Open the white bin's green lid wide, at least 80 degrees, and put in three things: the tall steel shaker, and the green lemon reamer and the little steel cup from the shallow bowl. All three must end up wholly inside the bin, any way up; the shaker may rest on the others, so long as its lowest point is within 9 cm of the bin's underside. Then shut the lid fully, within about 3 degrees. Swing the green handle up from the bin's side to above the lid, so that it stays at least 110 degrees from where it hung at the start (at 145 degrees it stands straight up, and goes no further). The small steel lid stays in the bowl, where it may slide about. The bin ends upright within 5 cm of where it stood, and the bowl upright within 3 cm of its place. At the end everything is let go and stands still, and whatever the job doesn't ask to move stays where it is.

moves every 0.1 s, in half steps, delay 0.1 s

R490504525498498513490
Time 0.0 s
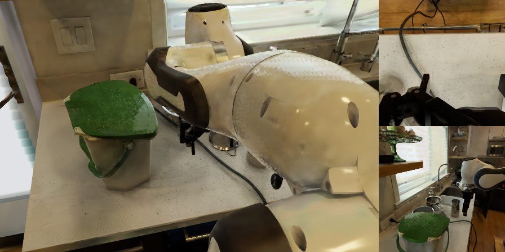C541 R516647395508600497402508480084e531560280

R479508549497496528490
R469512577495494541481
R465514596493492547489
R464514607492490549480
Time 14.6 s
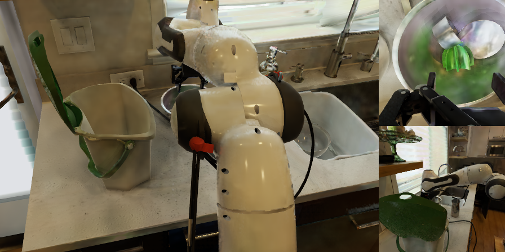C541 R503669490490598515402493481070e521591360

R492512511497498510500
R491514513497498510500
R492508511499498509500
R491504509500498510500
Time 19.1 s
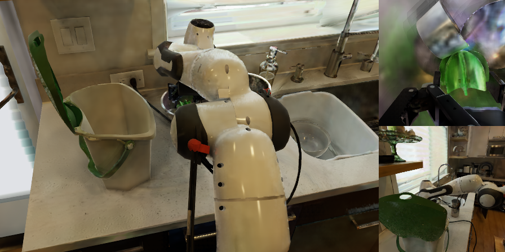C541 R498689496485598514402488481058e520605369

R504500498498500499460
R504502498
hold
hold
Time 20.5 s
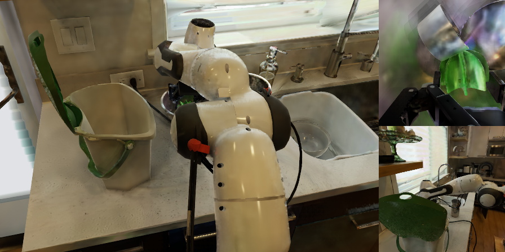C541 R498689495486598514402488482058e520604368

hold
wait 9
R504470498
R507438493
R514396481501502498490
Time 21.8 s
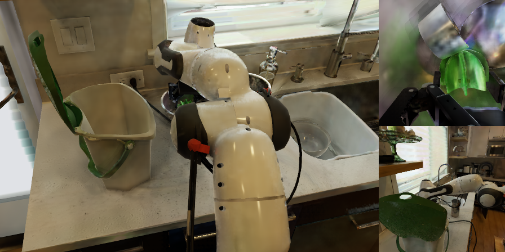C541 R498688496486598514402488481058e521604368

R519362467500504500490
R514350436502514501490
R508354410504524501490
R500374377506534502490
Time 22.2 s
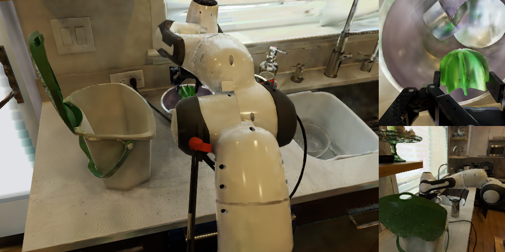C541 R500670494486598517402489485058e521596363

R493392352506542502490
R495434373506532502490
R492442364506534502490
R493442359508540503490
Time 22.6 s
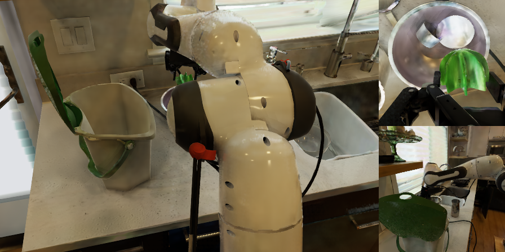C541 R498652482488597522401488503058e520579348

R484440358506544505490
R473436352505546506490
R467442361504544508490
R465452374504540508490
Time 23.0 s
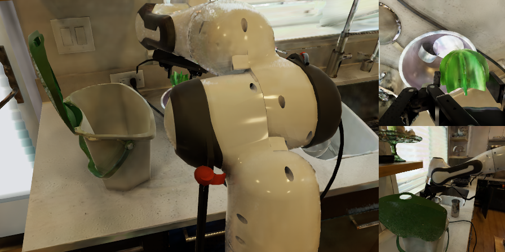C541 R494642467492596526404486524058e521568332

R464464385504538508490
R463470394501538508490
R458474398500538510490
R455472398500538510490
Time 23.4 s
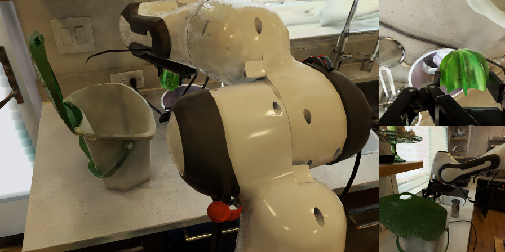C541 R488634454494596529412481544058e522562319

R451476398496538509490
R448478398491538509490
R441486401486538509490
R436494407481538509490
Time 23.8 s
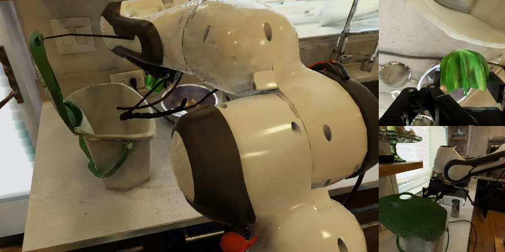C541 R479628443494596528424478561058e523560311

R430504415476536510490
R425510423473536510490
R418518433469534512490
R412526441465534514490
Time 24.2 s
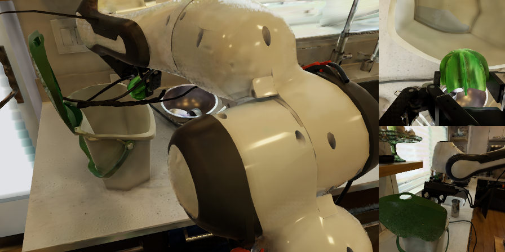C541 R470627432496598518438483577058e522560309

R418548453465530514490
R425568463466526513490
R444586475474520508490
R461596482479514505490
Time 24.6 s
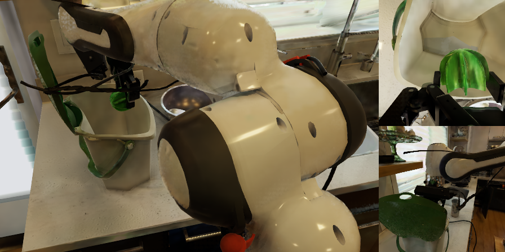C541 R460633426493600505452492587058e519561314

R473600486483508503490
R478600486485506504490
R481602489482504504490
R485604487479504505490
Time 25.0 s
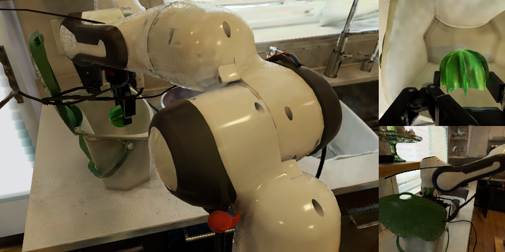C541 R458647425495600496456501590058e516564321

R488606489478504504490
R493604493476504502490
R496598492476502502490
R496590492477502501490
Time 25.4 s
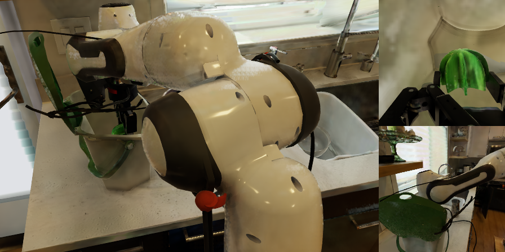C541 R459662424497599486458511590058e514567328

R494562491482500502490
R495552486483500500490
R497542483486498499490
R498540482486498499490
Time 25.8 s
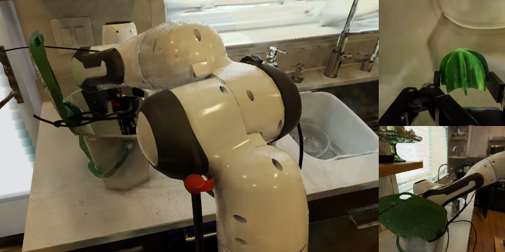C541 R459673424499598479459519589058e511571335

R500532483488498499490
R500530483488498499490
R501526486491498499490
R502522487491498499490
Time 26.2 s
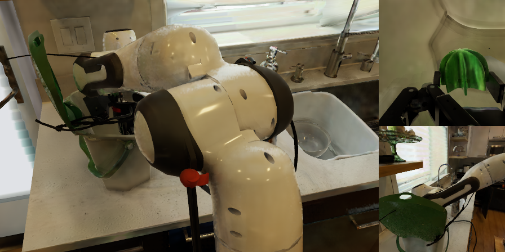C541 R460678423501597474459524588058e510573338

R502520487492498497490
R502520487492498497490
R502520487494496498490
R502520487494496498490
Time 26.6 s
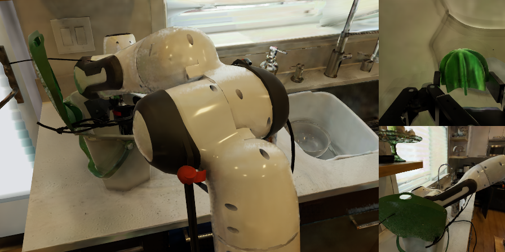C541 R460681423502596472459527587058e509575340

R502514487
R501508488
R501504488
R501502488
